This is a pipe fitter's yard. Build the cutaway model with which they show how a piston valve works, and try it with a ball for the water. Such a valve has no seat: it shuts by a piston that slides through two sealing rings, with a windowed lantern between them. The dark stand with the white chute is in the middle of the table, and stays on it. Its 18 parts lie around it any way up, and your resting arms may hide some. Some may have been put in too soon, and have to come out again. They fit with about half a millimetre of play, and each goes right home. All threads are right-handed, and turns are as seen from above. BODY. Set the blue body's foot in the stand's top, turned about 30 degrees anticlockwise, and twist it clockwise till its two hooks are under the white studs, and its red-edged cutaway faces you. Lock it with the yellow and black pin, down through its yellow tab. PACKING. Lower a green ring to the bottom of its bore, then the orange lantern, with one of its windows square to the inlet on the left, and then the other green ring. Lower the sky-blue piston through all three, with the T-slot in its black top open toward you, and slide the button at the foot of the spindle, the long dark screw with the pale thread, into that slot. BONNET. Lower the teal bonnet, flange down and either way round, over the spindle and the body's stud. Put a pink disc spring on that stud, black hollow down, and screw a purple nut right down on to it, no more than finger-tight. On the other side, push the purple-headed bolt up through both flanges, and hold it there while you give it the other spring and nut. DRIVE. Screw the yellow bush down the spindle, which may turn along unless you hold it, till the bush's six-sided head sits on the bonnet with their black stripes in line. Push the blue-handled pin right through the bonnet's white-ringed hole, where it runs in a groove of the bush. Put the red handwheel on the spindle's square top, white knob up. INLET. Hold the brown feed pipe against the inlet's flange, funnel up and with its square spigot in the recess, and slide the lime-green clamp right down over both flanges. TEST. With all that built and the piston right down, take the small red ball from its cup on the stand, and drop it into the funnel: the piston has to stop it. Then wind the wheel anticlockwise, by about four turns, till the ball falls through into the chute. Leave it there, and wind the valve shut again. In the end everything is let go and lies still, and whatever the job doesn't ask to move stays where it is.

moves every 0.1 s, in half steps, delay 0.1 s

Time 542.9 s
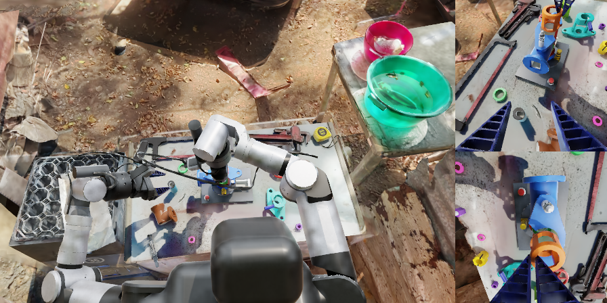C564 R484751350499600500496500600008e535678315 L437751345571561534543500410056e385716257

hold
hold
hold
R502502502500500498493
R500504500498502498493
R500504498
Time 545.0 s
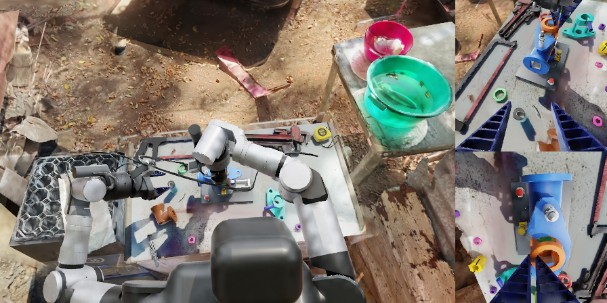C564 R484758350500600499496501600008e533679315 L437751345571562534543501410056e385717258

R502512500
R500510500
R500510500
R500512500
R502514500
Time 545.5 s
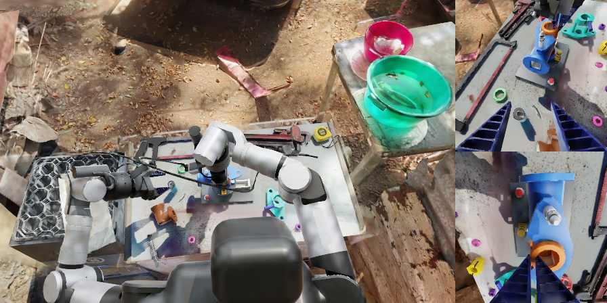C564 R484760350500600499497501600008e533681315 L437751345571562534543501410056e385717258

R502510500
R500508500
R500510500
R500514500
R502510500
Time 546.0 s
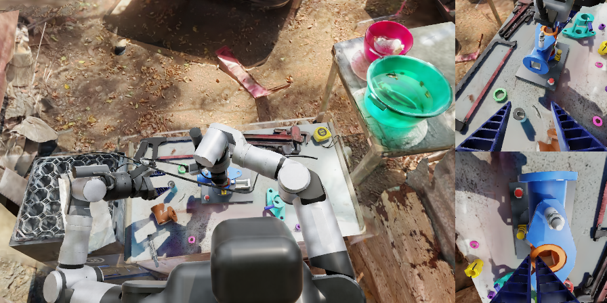C564 R484763350500600499497501600008e533682315 L437751345571562534543501410056e385717258

R500510498
R500510500
R500512500
R502510500
R502510500
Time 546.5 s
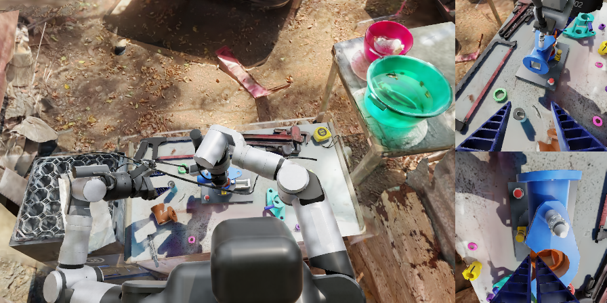C564 R484765350500600499496501600007e532683315 L437751345571562534543501410056e385717258

R500512500
R500512500
R500510500
R500506500
R500500500
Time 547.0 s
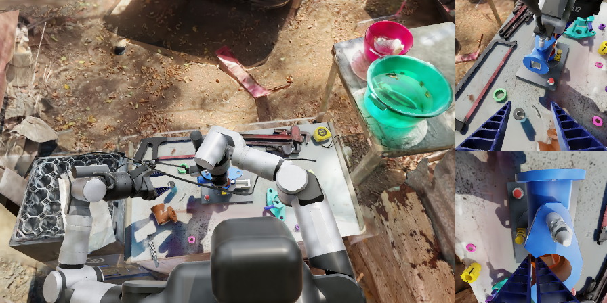C564 R484766350500600499496501600007e532684315 L437751345571562534543501410056e385717258

hold
R500498500
hold
R500500500500500500514
R500500500500500500505
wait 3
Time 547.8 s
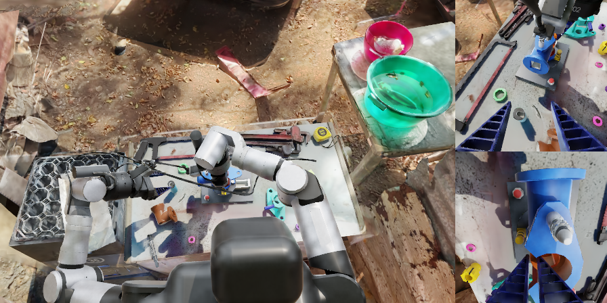C564 R484766350500600499496501600012e532683315 L437751345571562534543501410056e385717258

hold
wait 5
R500474500 L501512510495496506463
R500450500 L504526520491492511463
R506438499499508508500 L507540533488490519477
R515442493499514516500 L509550539484488523495
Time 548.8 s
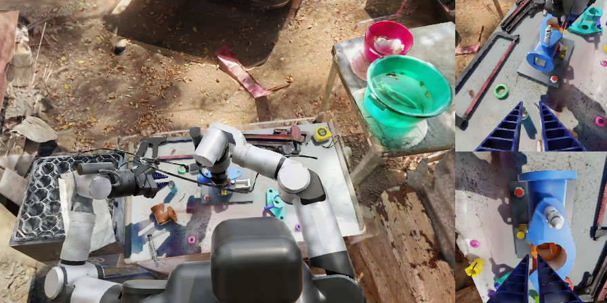C564 R484759349498600498499502600012e537681315 L437756348564569534548499412020e387716263

R525462490498518522500 L510552543484488525500
R525484484498522526500 L512556543484486525500
R519498488497514516500 L510532525489492515500
R515496487497512516500 L508534523489494515500
R519492486496520524500 L503550536484488523500
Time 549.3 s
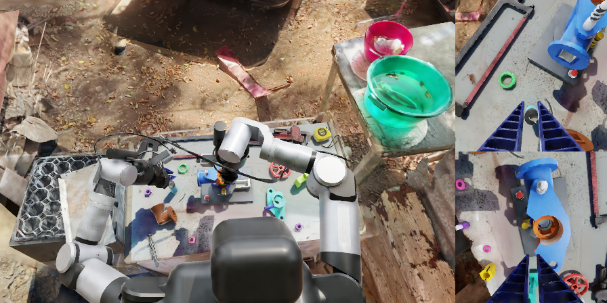C564 R489753347480598499515504599012e557678317 L438768358546584530558498418020e393715276

R521496492497514516500 L510534525489492515500
R517498487499512516500 L508532527491492515500
R519494488498520524500 L503550534484488523500
R521498492497514516500e560520485 L510534523489492513500
R517500487497514516500e556524481 L506532527491492513500
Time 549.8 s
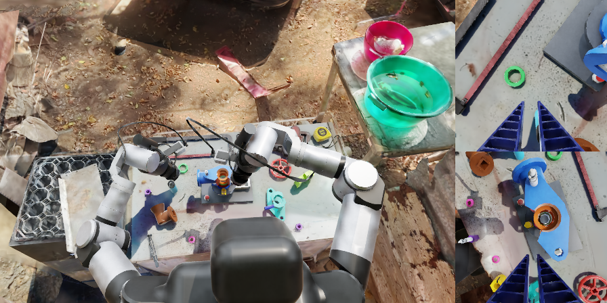C564 R495752346464593501529510595012e574680314 L441778365530592523565498424020e404714289

R523498486498522524500 L503550534486488521500
R523502492499514516500 L510532523489492515500
R519500490497514516500 L503530512495496508500
R523496488498522524500 L501544512498498504500
R535502487496526526500 L506534505
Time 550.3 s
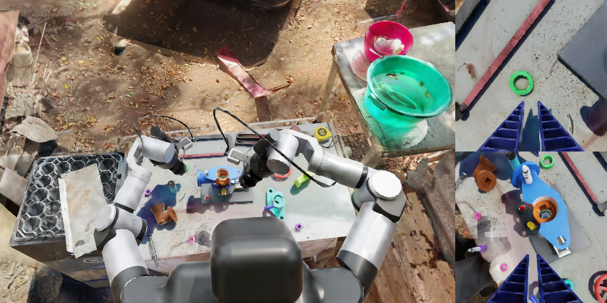C564 R501751344448585508543518589012e589684306 L442788371519596518569500428020e414713297

R532502483496524528500 L498510502
R531502485496524528500
R534502483496524528500
R531502485496526528500
R533502485496526526500
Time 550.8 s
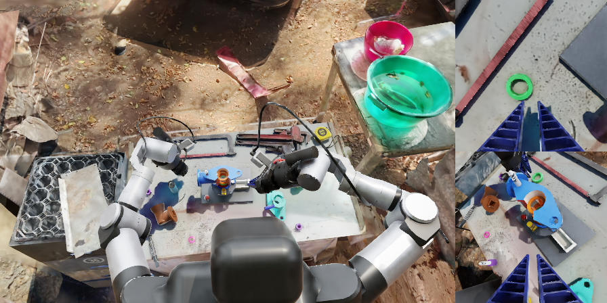C564 R509750341431570519555533577012e607685291 L442789371519597518570500428020e416713298

R534502483496524526500
R533502485496524526500
R535504485496526528500
R535502487496526528500
R535504487496526526500
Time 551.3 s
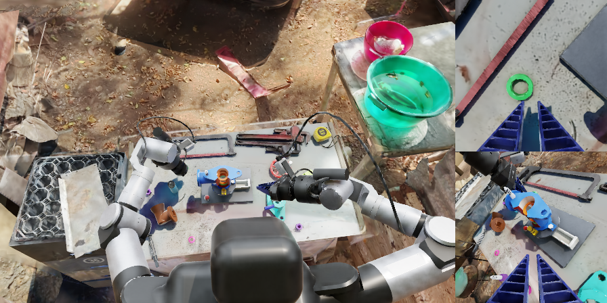C564 R517750337421552534560550563012e616685274 L442789371519597518570500428020e416713298

R533502489496524524500
R523504490495516516500
R517502493497514514500
R516498495499514514500
R517502493497512512500
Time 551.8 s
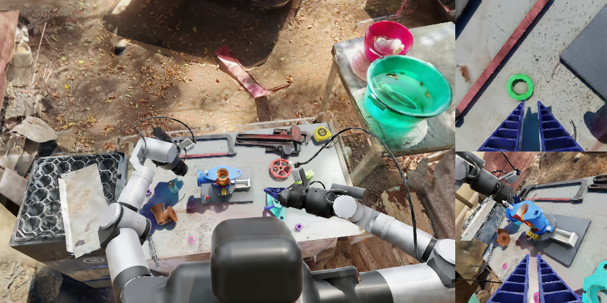C564 R523750335420540545560561552012e620689262 L442789371519597518570500428020e416713298

R514500495499510510500
R508500497499506508500e499526468
R508502497497506508500
R512500499499508508500
R512502495499510508500
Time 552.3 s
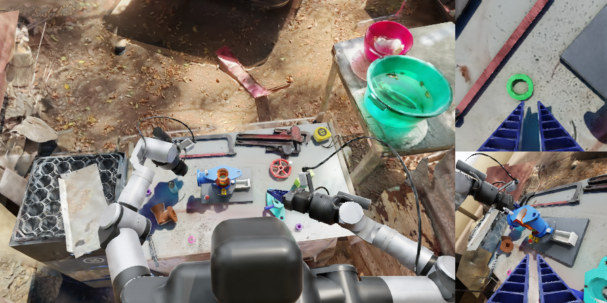C564 R525750335421534550559566547012e620695254 L442789371519597518570500428020e416713298

R508502497499508506500
R504500498
hold
hold
hold
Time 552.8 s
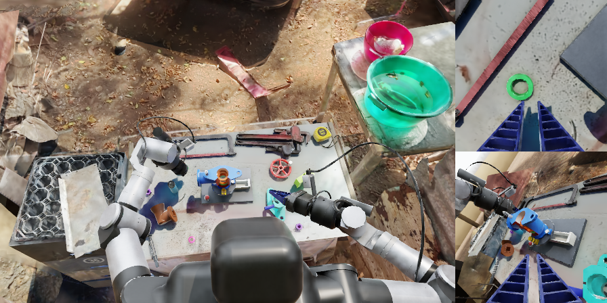C564 R527750334422532553558567545012e620698250 L442789371519597518570500428020e417713298

hold
L504516504
L505528507
L508530505
L504516504
L506514503
L506516503
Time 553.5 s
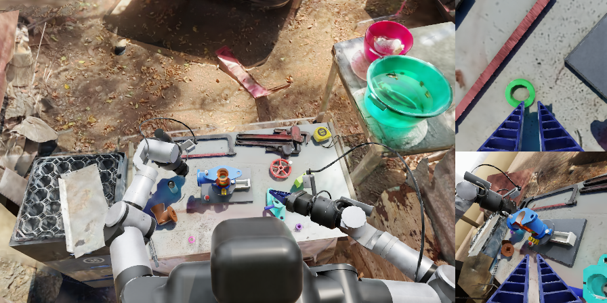C564 R527750334422532553558567545012e620698250 L442794373518597518570500428020e420714299

L506516501498498500500
L504512502
L504512502
L504514500
L504514500
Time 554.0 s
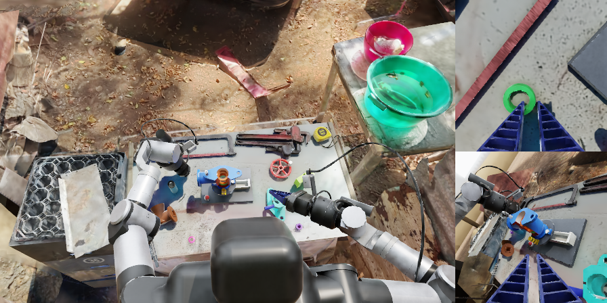C564 R527750334422532553558567545012e620698250 L443798373518597518570500429020e423714300

L504508500
L504502500
hold
hold
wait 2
L502502498500500500480
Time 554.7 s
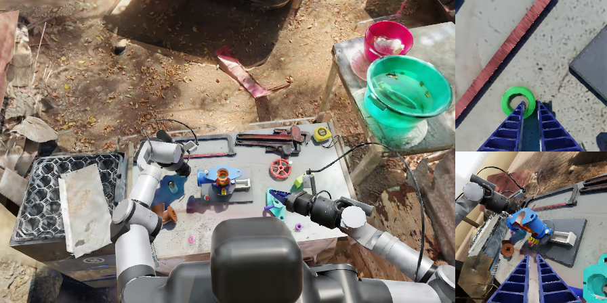C564 R527750334422532553558567545012e620698250 L444799374518597518570500429020e424714300

L500502498500500500480
L500500500500500500492
L500500500500500500492
L500500500500500500492
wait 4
L500474500
L500448500
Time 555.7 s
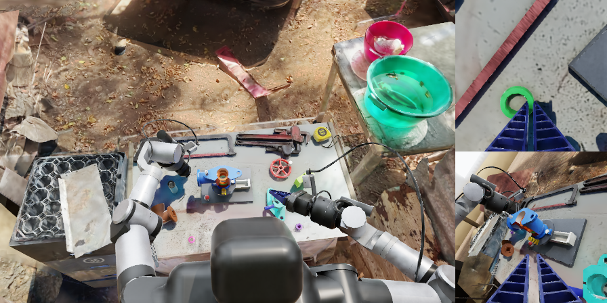C564 R527750334422532553558567545012e620698250 L444797373518597518570500429008e423713300

L506416499502508500492
L515396493502516498492
L523386492502520498492
L525382492502522500492
L527382492502526500492
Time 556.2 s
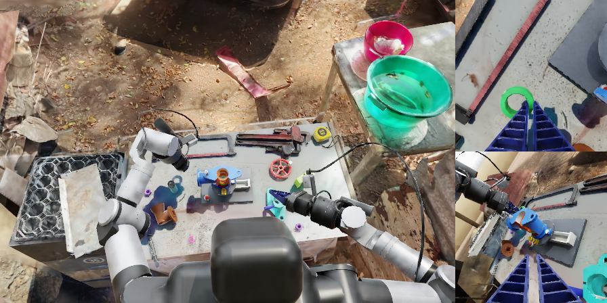C564 R527750334422532553558567545012e620698250 L447773371520597515561500421008e416707301

L525382492502526500492
L525384492502524500492
L525384490502524498492
L540396479502526498492
L557406471500528500492
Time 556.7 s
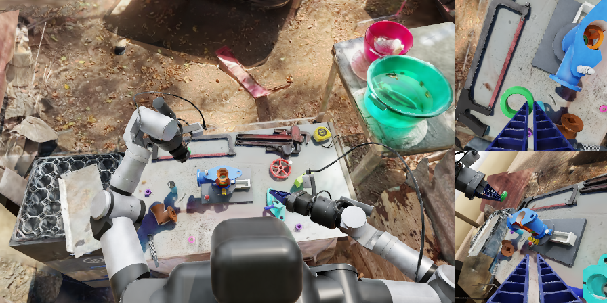C564 R527750334422532553558567545012e620698250 L454745367524597510541500409008e416695304

L565444466500526500492e507458511
L567476466502520500492e500472504
L555498465502516502492
L540496477502512500492
L538512479500512500492
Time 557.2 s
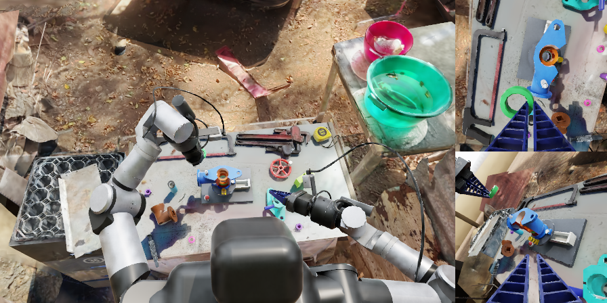C564 R527750334422532553558567545012e620698250 L469737359525596507525500403008e418690306

L549526472500516500492e504494502
L559536465500518500492e506494503
L530520481500510502492
L525530484500510500492
L527540484500512500492
